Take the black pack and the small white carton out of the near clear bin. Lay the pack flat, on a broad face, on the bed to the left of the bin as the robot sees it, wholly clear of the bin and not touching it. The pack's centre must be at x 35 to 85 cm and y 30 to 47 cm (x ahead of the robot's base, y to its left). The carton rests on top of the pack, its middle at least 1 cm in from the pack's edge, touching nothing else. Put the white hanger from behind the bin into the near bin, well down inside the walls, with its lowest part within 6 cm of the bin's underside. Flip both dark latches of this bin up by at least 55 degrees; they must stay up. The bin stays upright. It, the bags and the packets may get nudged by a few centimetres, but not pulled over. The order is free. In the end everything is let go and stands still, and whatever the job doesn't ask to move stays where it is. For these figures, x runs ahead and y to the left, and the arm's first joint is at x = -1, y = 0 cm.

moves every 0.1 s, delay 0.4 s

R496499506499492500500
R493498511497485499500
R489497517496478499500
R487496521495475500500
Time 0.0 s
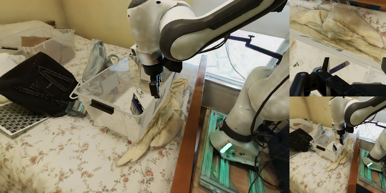C539 R522590373527594521488525404087e616484343

R485496523495474500494
R485496522495473500494
R485496522496473499494
R484496521496473499500
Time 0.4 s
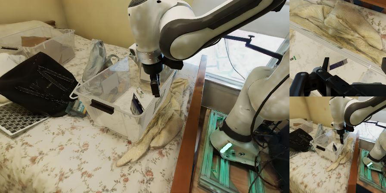C539 R521590375525594522501522403087e616484343

R484496521496473499500
R483495521496472499500
R483495521496472499500
R482495521496472500500
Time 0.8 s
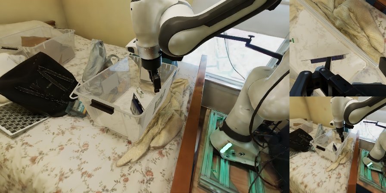C539 R518589381519596522526517405081e616484344

R482496520495473500494
R483497520495473499494
R484498519495473499494
R483499518495473499500
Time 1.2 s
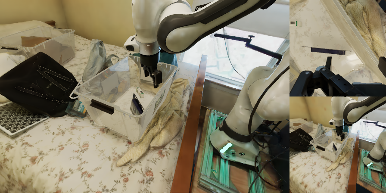C539 R514588386514597522550512414080e615484346

R483501516495473500500
R484502514494473500500
R485503513494473500500
R485504511493473500500
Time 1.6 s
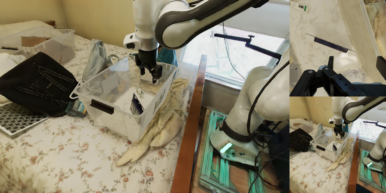C539 R511587392510597520571507430073e614484347

R485505510493473500494
R485506509493474500494
R483512511493474500495
R482518514493474500500
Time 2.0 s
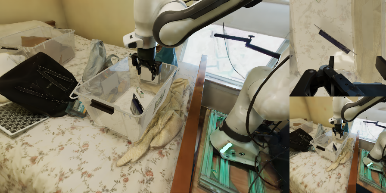C539 R508588397506598519587504451072e612484349

R482529514493473500500
R482538514493473500500
R485545510493475500500
R487549506494476500500
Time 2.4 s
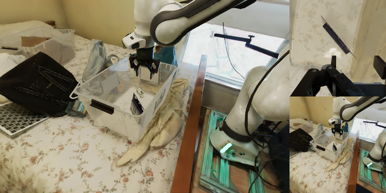C539 R506591400503599514597500476066e609484352

R490540503495481501500
R493540501495482501500
R495537501495483501500
R496535501496484501500
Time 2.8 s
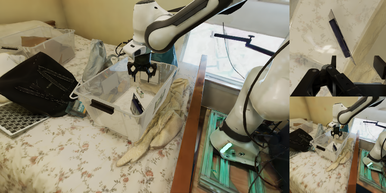C539 R503601404502600509600498502066e602485355

R497525502497488502500
R497522502497490502500
R498518502497491502500
R499517502497492502500
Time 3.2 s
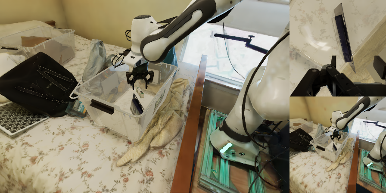C539 R501614405502600505598497520066e593487358

R499516502497493502500
R499514501498494502500
R498512501498495502500
R498511500498495502500
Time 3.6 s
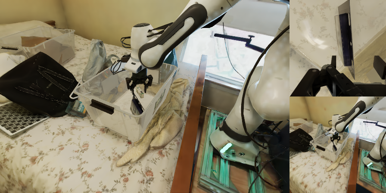C539 R501620405502600503595497531066e589489360

R498510500498495502500
R498510500498495502500
R498507500498497502500
R498504499498498502500
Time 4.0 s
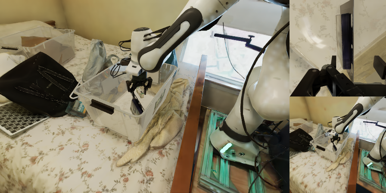C539 R501625406502600502593498536066e586490362

R497502499
R497500499
R497500499
R497500499
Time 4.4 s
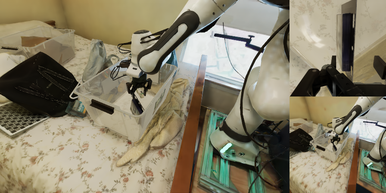C539 R501627406502600501592498540066e585490362

R498500500
hold
hold
hold
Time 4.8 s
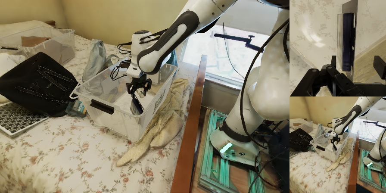C539 R501627406501600501592499540066e584490362

hold
hold
hold
hold
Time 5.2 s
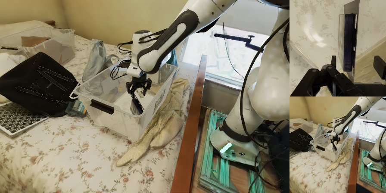C539 R500627406500600500591500540066e584491363

R499515500
R497530500
R495541500
R495539500
R495536501
R495530502
R494524503
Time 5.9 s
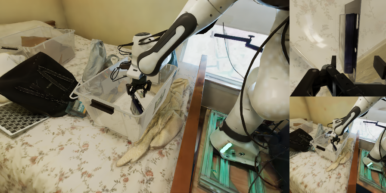C539 R500631405499600500591501540066e582492364

R494520503
R493516503
R493512503
R493510503
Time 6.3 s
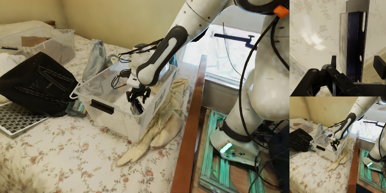C539 R500642405500600500592500540066e575496366

R494509503
R494509503
R494510502
R494509502
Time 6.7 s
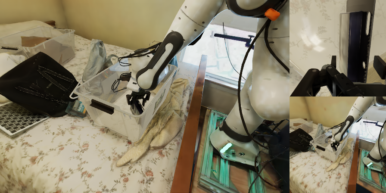C539 R500647405500600500592500540066e572498368

R494507502
R494504502
R494502503500500500460
R494500503500500500460
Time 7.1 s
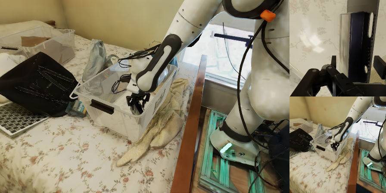C539 R500650405500600500592500540066e570499369

R495500502500500500460
R496500502500500500460
R498501501500500499460
R499501500500500499467
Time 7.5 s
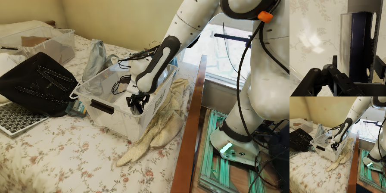C539 R500651405500600500592500540057e569500369

R502501500500500499477
R504502499500500498480
R504502499500500498480
R504502499500500498480
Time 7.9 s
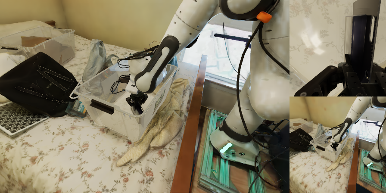C539 R498651406499600500592501540022e569500369

R504502499
R504502499
R504502499
R504502499
R504502499
R504502499
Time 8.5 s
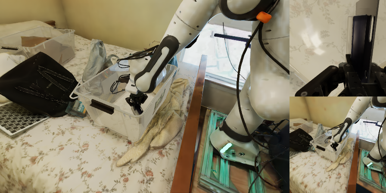C539 R498651406499600500591501540020e569500369

R504502499
R503502500
R503502500
R503502500
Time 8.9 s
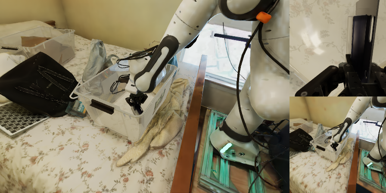C539 R498651406500600500591500541020e569501369

R503502500
R503502500
R503502500
R503502500
R503502500
R503502500
R503502500
R501478499
R499454497
R496431496
R489410496501500503490
R489422498501500505490
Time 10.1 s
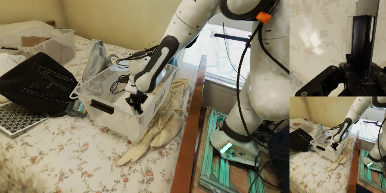C539 R498651406500600500591500541020e569500369

R489422494502503507490
R489424490503505508490
R488424484505511512490
R487421479507515516490
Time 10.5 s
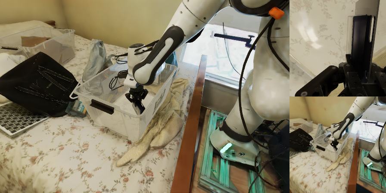C539 R499639404504600499591496541020e575496366

R489420474508518518490
R491421471509519520490
R491422470509520521490
R490423471510520522490
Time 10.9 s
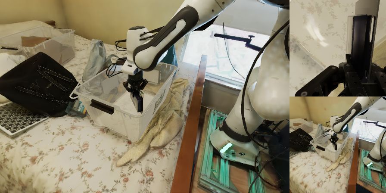C539 R495621403499600501594500534020e586490361

R489424471510521523490
R488425472509521523490
R486430470509520524490
R484434470509520523490
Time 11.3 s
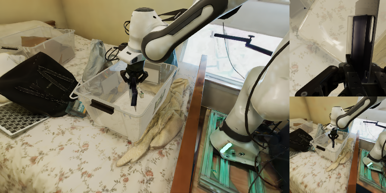C539 R492602395488599510598510516020e600485354

R481443468509520523490
R478449466509520523490
R475459464509519522490
R471465463508518521490
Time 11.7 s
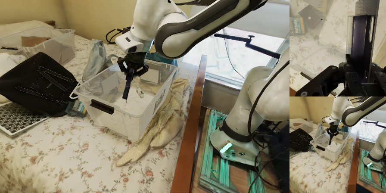C539 R488584386476595522597525496020e613484347

R473471469507513518490
R470477469506512517490
R467481468505512516490
R466485467505512515490
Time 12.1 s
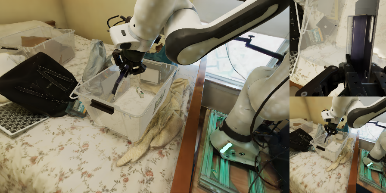C539 R483574376468587537588542479020e618484341

R463489463504512514490
R461492461504513514490
R461493460504512514490
R459495458503512514490
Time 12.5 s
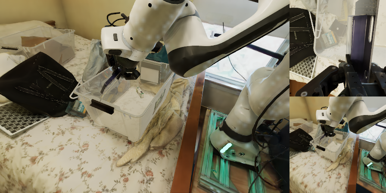C539 R477571367462579548578555471020e615485337

R458497457502513514490
R459498458501512513490
R458504457501513514490
R459509455501513514490
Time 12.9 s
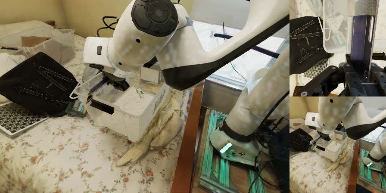C539 R470571357461571559567566465020e606485339

R463511459500511512490
R465517458500512512490
R466521460501513512490
R471518466501511510490
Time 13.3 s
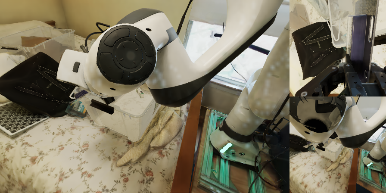C539 R462571347461561569552576461020e591488344

R473526469500508507490
R475530472499505505490
R475533474498504504490
R480524478498502503490
